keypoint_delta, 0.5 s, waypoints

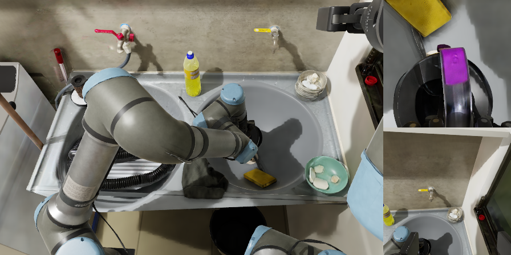R 237 267 356, 23 57 79, 97 -11 -20, 87. L 143 1033 652, 14 99 9, -99 14 -1, 28. Camera 996, -4 83 56, 100 5 0

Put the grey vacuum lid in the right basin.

L502516499530496502473503501
